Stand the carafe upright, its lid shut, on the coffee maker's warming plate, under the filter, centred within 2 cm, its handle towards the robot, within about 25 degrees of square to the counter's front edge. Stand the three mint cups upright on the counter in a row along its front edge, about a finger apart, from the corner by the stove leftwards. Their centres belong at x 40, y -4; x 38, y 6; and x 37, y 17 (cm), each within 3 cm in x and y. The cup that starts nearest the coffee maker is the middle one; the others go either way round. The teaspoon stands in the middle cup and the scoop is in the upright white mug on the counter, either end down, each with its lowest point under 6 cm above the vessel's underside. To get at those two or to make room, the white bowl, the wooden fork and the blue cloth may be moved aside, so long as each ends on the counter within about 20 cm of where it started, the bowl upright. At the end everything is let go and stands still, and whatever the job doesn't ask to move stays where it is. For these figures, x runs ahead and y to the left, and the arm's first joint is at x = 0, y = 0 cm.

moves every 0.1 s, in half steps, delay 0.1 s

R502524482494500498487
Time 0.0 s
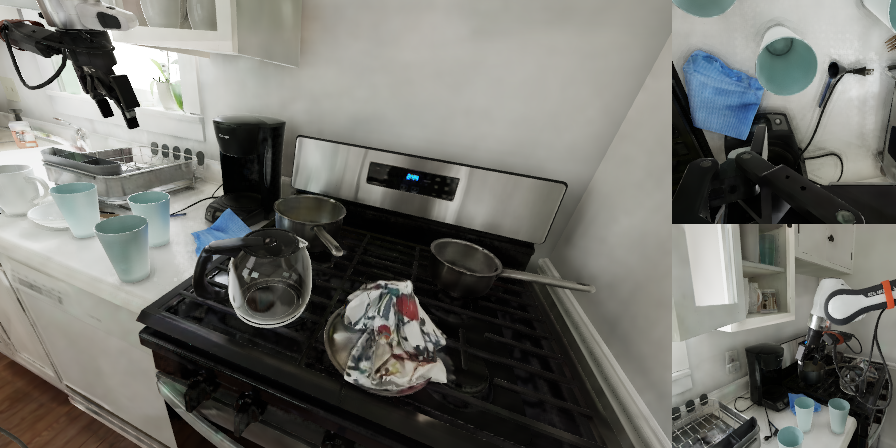C526 R386531408503597525412490547089e349461277

R504548463487500496487
R504562449482500496490
R508572439479502493487
R508574433479502493488
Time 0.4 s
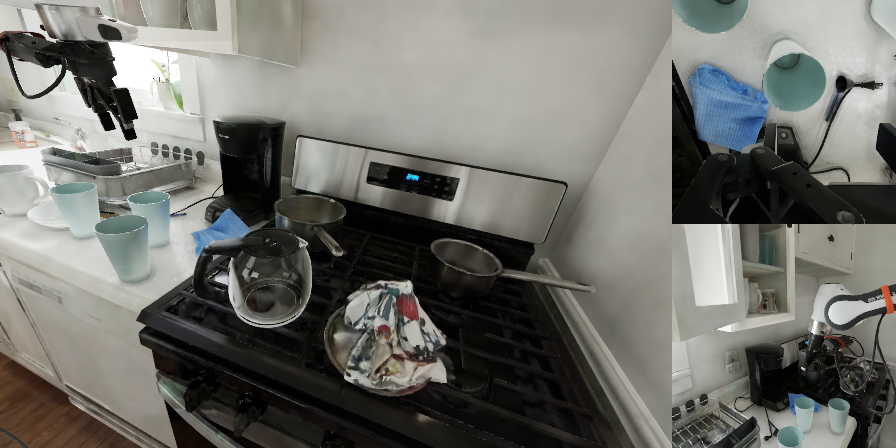C526 R386537405503598520412493547074e349461277

R508568433480502491490
R508570431478504491487
R511566430478504491487
R510562432480504491490
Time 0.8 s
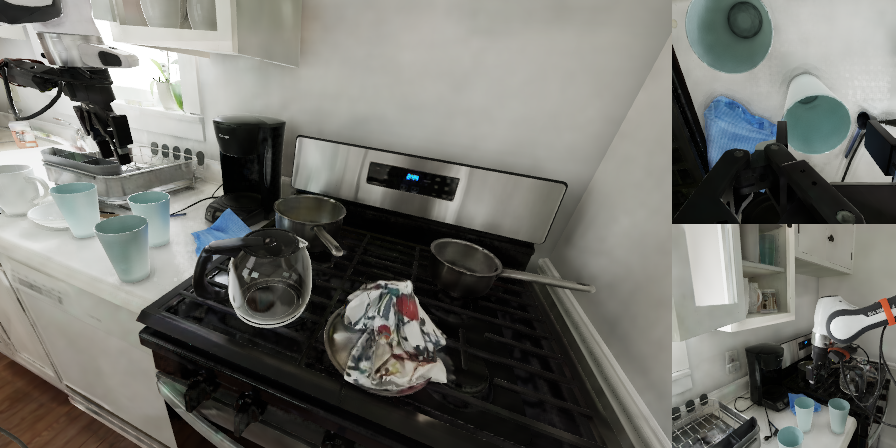C526 R387548397505599510412500547056e349461277

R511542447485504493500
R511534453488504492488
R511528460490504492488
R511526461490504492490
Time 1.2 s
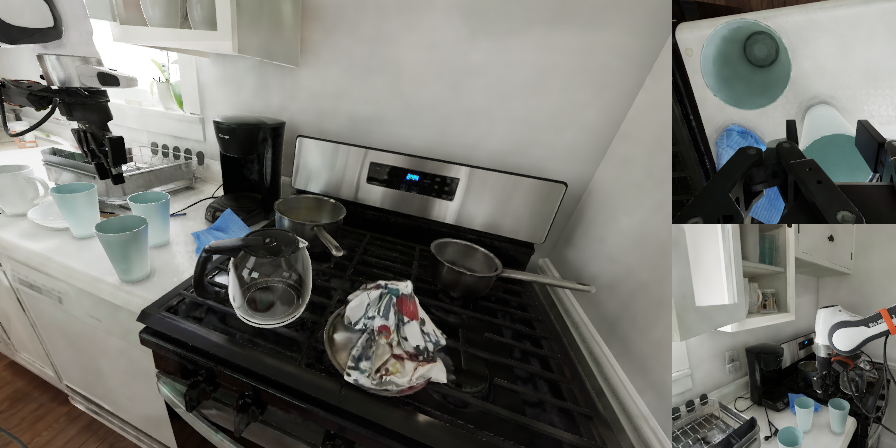C526 R387556390506600502412505547043e349461277

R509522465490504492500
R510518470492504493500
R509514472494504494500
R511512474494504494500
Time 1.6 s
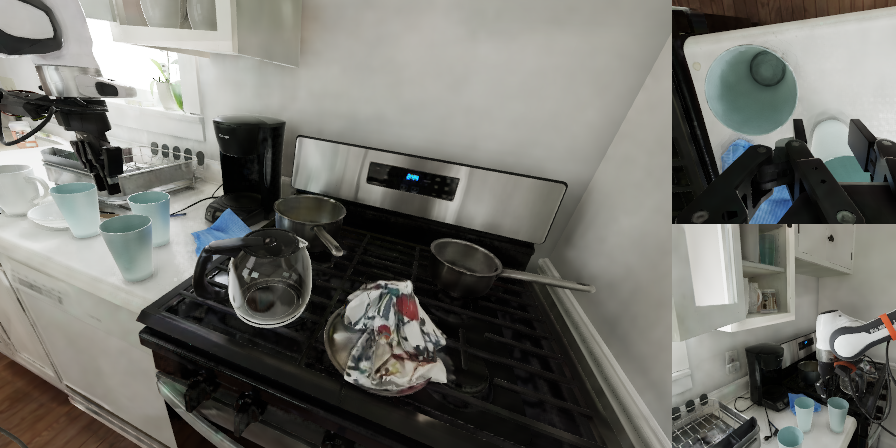C526 R387560387508600498412507547038e349461277

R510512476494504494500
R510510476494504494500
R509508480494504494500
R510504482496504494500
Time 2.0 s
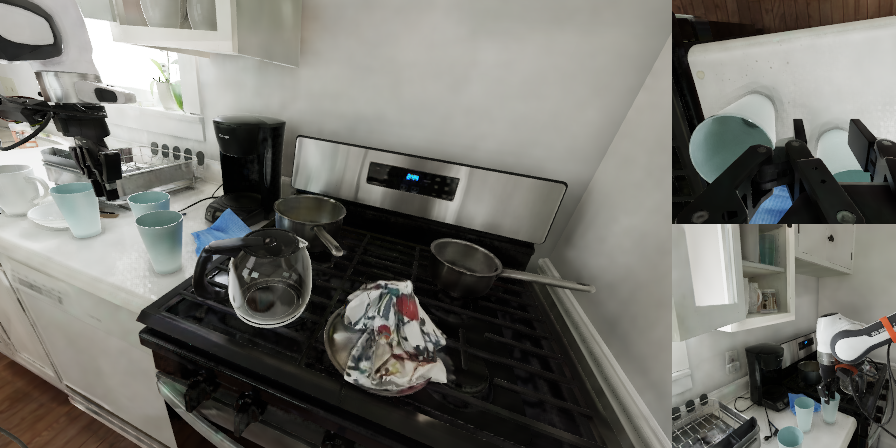C526 R387563384508600496412509547038e348461277

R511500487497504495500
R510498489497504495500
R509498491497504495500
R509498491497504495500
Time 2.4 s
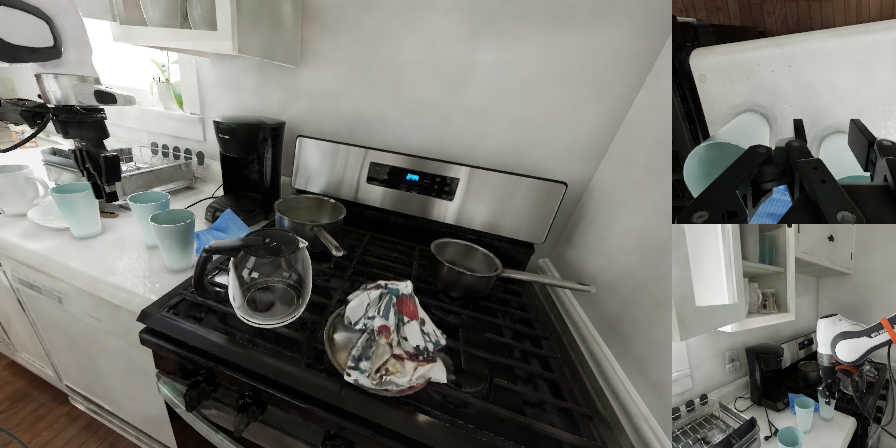C526 R388563384508600495412510547038e348461277

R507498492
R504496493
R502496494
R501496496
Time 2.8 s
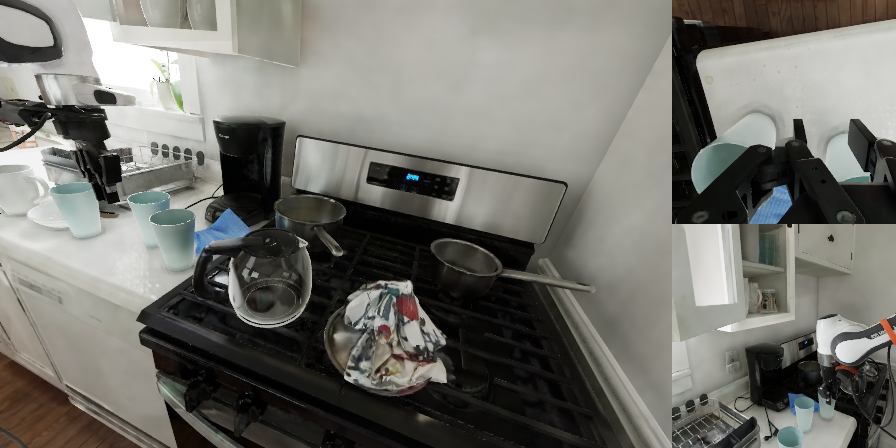C526 R389564383510599494413512548038e348461278

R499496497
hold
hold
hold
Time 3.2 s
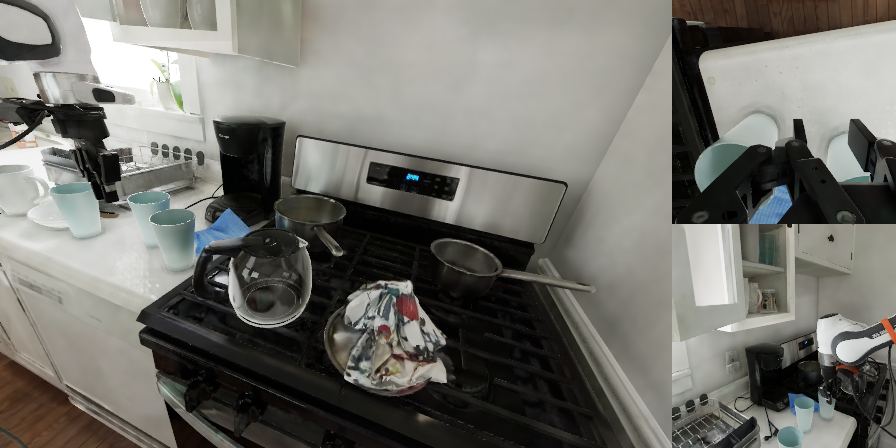C526 R389563383510599494413512548038e347461277

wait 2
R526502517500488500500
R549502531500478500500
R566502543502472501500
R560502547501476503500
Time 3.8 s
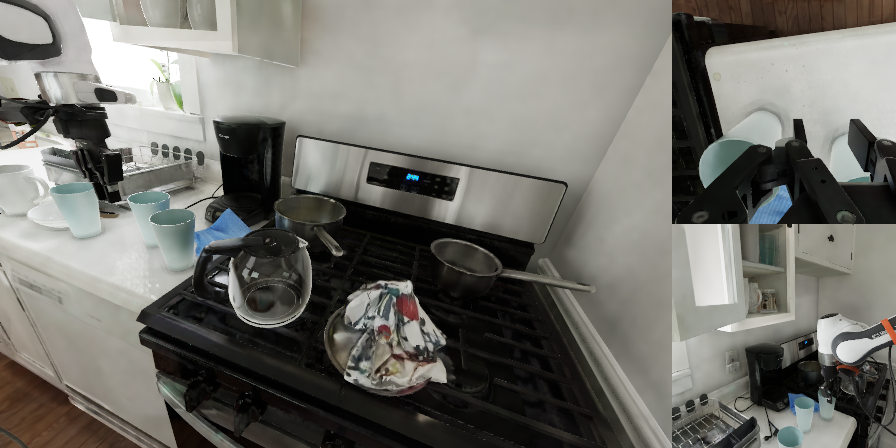C526 R391563382512599494411514544038e348461278

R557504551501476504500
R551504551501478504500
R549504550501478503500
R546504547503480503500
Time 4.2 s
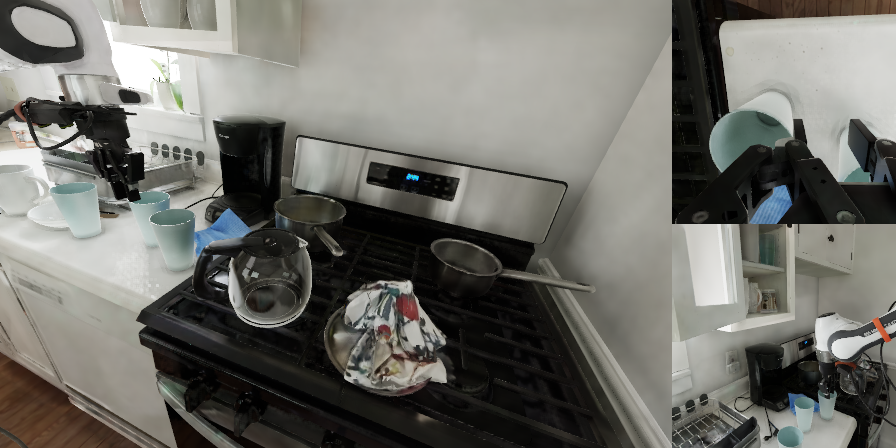C526 R398563386512599495408513536038e350460282

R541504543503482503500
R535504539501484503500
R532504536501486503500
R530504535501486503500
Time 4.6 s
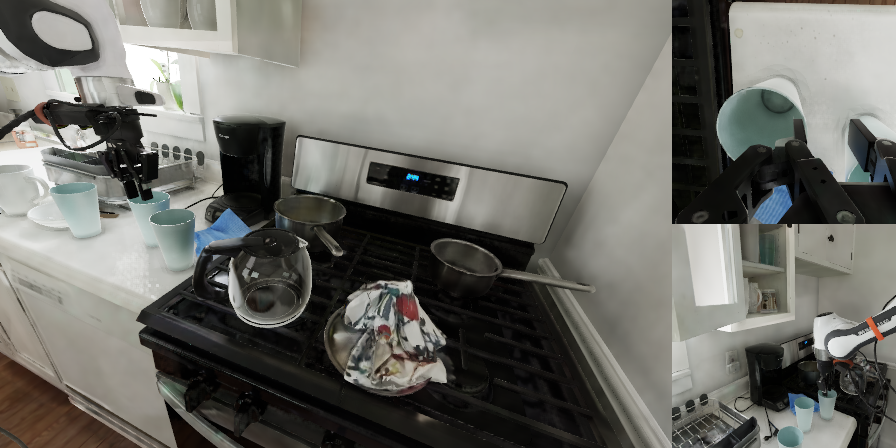C526 R402563389512599495406513530038e353460285

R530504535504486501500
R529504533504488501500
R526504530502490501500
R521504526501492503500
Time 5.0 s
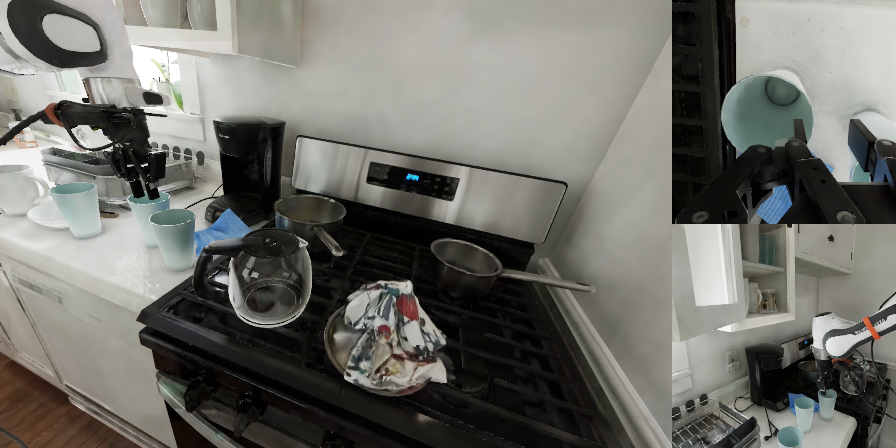C526 R404563390512599496405513527038e354460287

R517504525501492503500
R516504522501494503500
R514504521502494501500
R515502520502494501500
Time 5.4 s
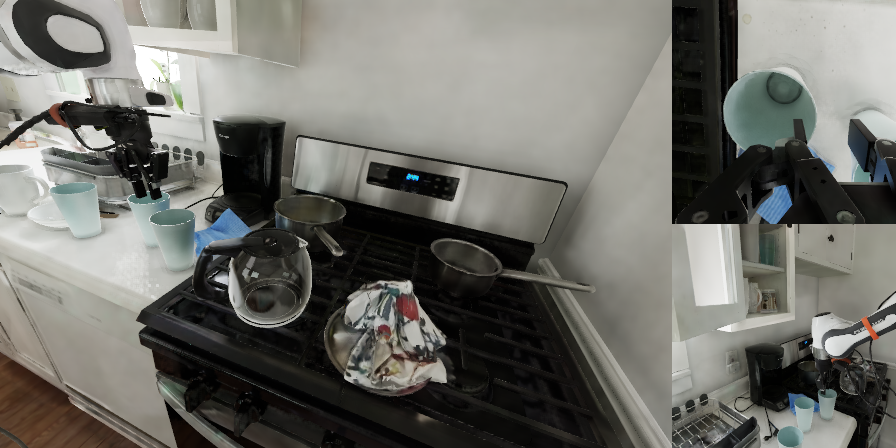C526 R405563391512599496404513526038e355460288

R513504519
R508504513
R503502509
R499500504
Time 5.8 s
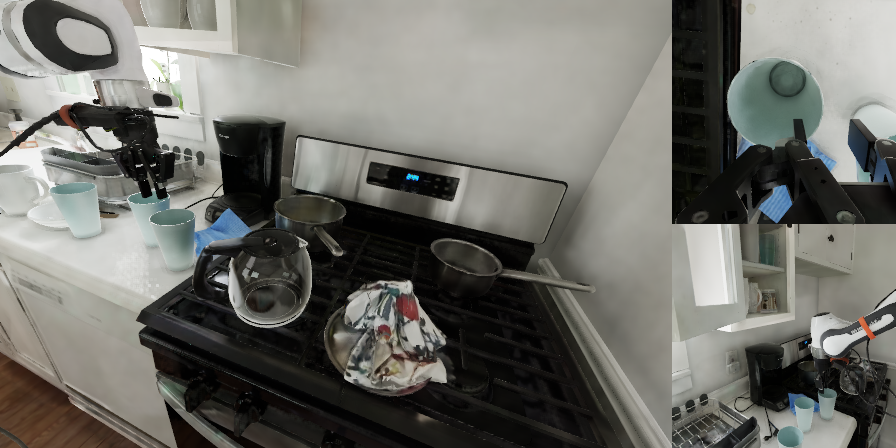C526 R407563393512599497404512524038e356460290

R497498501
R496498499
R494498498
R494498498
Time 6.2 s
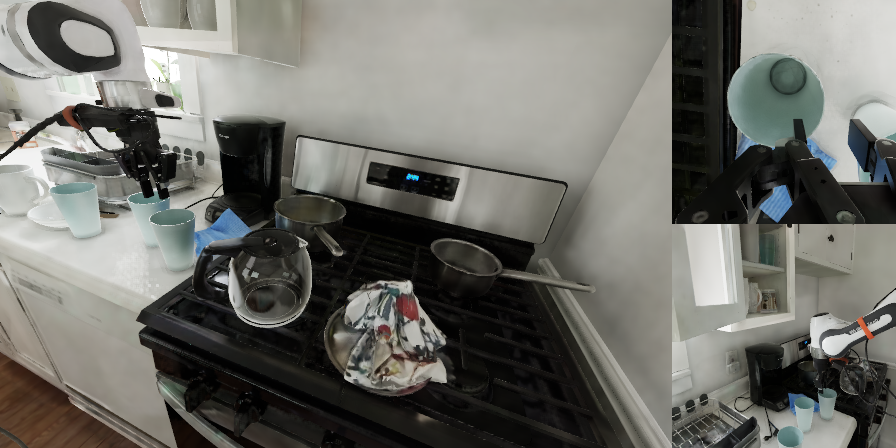C526 R407563394512599497404512524038e356460290

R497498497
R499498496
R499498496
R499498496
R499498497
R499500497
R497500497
